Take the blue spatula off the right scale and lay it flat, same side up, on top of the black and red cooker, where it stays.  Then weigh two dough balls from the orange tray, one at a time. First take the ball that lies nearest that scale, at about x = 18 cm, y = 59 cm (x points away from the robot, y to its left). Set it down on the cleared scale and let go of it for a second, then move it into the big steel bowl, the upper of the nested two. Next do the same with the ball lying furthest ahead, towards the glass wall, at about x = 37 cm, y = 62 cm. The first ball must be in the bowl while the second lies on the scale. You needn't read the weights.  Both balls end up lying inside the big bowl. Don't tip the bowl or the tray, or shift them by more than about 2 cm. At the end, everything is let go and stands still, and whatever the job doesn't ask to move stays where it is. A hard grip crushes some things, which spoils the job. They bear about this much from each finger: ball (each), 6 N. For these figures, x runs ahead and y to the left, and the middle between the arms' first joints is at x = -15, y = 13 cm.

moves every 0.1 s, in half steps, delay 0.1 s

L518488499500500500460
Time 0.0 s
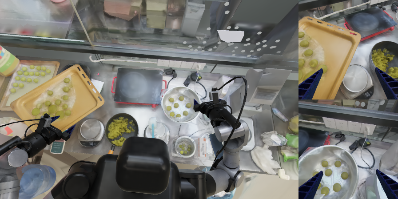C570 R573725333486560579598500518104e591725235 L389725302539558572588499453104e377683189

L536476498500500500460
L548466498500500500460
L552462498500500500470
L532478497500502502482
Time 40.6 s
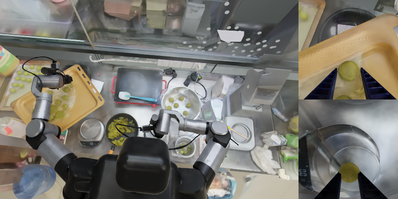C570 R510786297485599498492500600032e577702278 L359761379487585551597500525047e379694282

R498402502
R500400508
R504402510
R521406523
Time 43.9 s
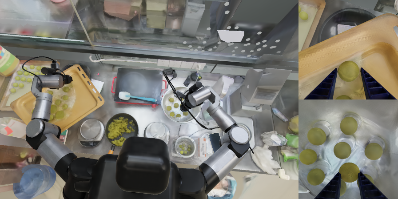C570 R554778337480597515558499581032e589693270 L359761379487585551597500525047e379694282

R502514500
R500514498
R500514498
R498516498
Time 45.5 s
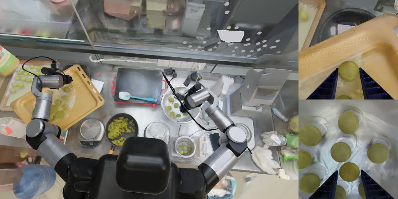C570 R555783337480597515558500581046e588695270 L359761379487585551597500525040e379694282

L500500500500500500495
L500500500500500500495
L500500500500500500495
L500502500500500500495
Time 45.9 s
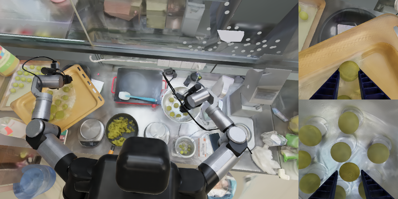C570 R555783337480597515558500581046e588695270 L359761379487585551597500525034e379694282

L500500500500500500495
hold
hold
hold
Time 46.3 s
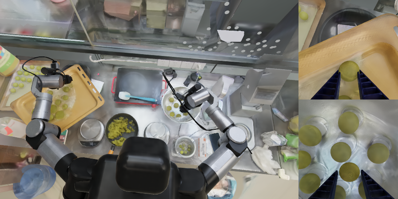C570 R555783337480597515558500581046e589694270 L359761379487585551597500525032e378693282

R500472500 L502470500
R500444500 L504438498
R498416504 L516416497
R496408504 L530416491
R498404504 L545422484
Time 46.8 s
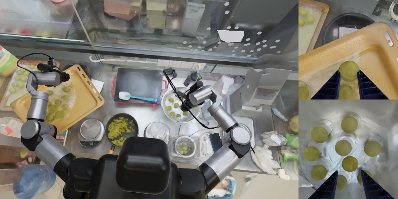C570 R555770336481597514558500581046e590689270 L361748377487586550597500526032e376688280

R498404504 L555426479
R498404504 L567436473
R498406504 L571440469
R498408504 L571446467
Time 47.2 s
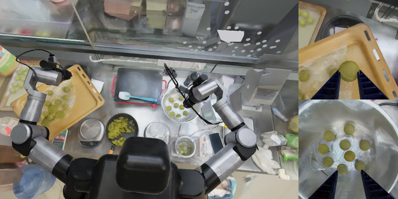C570 R555752336480597514558500582046e591681269 L373734372487585550597500526032e373681276

R498410504 L569448469
R500444506 L543468482
R500478504 L518488495
hold
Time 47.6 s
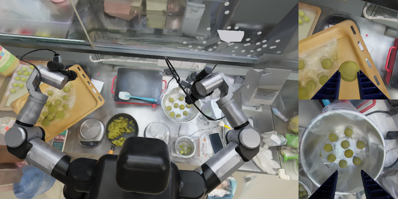C570 R554741337480597515558499582046e590676270 L381728368487585551597500525032e372678274

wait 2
L514508503500504500500e502502504
L549530512498518500500e509512514
L603560519496536502500e519524529
L659586519494554502500e532534543
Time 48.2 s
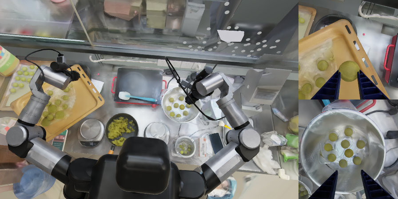C570 R555741337480597515558500581046e590676270 L391733370493586551599501513032e374680277

L707602506496570502500e542540552
L744612485496582502500e555542558
L770616449496590502500e569540561
L782610413498596500500e579536560
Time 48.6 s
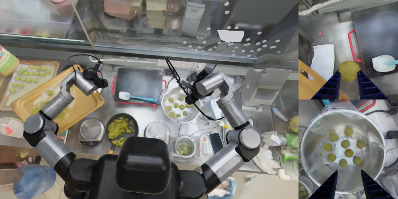C570 R555741337480597515558500581046e590676270 L439755367519587545591502458032e385688288

L774602371500600498500e585532556
L753594336502600498500e590526550
L715584310500598498500e592520542
L669572302500590498500e588512534
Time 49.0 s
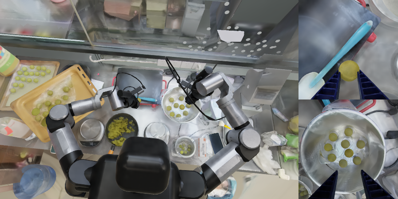C570 R555741337480597515558500581046e590676270 L491775336546586521540501409032e401693298

L621560312500578498500e579508524
L582550334500564498500e567506517
L548536374498548498500e551502512
L522522423500530500500e530500507
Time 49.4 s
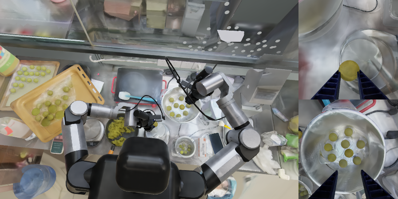C570 R555740337480597515558500581046e590676270 L510785302553585497495500400032e414695302

L507508472500510502500e514500503
L504502494
hold
hold
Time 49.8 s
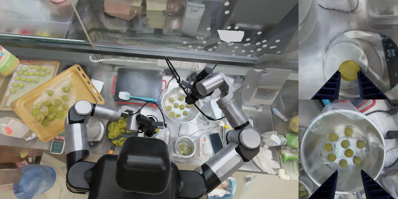C570 R555740337480597515558500581046e590676270 L511786299552585495490500400032e418696302

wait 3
L500510500e500508498
L500532500e504522496
L500540498e504526496
L496526496e502514498
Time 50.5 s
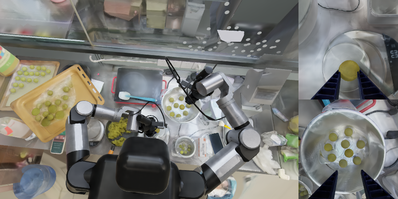C570 R555740337480597515558500581046e590676270 L512790299552585495490500400032e418697302

L498508498
hold
hold
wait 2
L498502500500500500516
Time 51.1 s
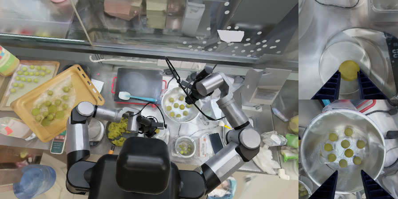C570 R555740337480597515558500581046e590676270 L511791299552585495490500400032e419699302

L498500500500500500516
L498500500500500500510
hold
hold
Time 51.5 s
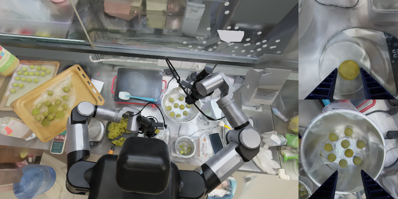C570 R555740337480597515558500581046e590676270 L511791299552585495490500400047e417697302

hold
L494462504
L488424505
L465406518
L441410523
L421420534
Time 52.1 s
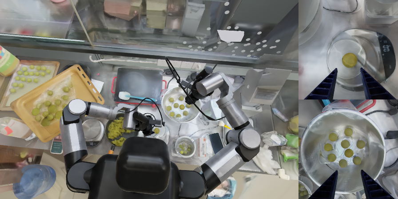C570 R555740337480597515558500581046e590676270 L503776302551586494491499400047e409688301

L419426532
L413430534
L415430534
L416430536
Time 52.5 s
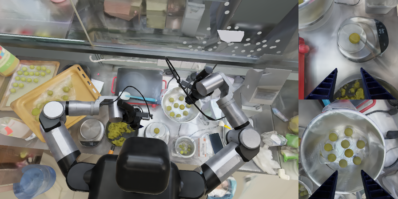C570 R555740337480597515558500581046e590676270 L485761308551586494490499401047e393677294

L416430536
L416430536
L414432538
L418436536
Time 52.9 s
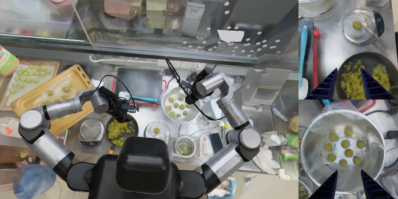C570 R555740337480597515558500581046e590676270 L467747315552585494489499401047e381670284

L422438536
L455462522
L486486511
hold
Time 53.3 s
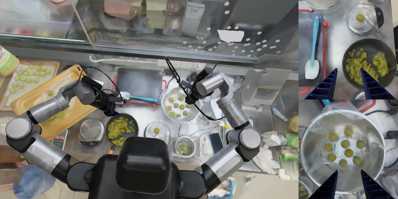C570 R555740337480597515558500581046e590676270 L457740319552586495491500400047e376667278

hold
R486504497498498500500e494500506
R447514484498492496500e485500517
R396528465496482492500e471500529
R361540440494474490500e458498542
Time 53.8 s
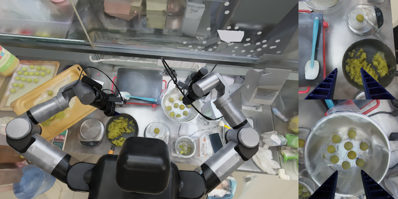C570 R544743334482598512554500584046e587676273 L457740319552585495490500400047e376667278

R352548413493470486500e448496546
R363550388493468484500e444492545
R386550375493468484500e442490541
R420544380493472486500e448490534
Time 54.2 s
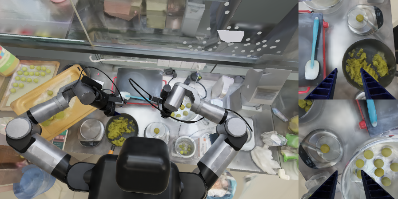C570 R517752313490599505538500593046e578675281 L457740319552585495490500400047e376667278

R449536396495476488500e457490526
R475522435498484492500e473492515
R493510472498492496500e486498507
R500502496
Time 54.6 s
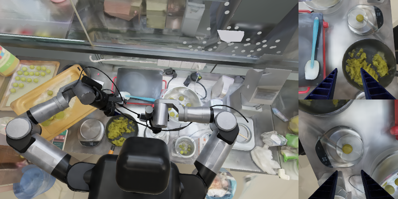C570 R510757299495600501527500596046e571673285 L457740319552585495490500400047e376667278

hold
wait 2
R496536502500502500500e492516506
R496612504e483548513
R504672492e477574515
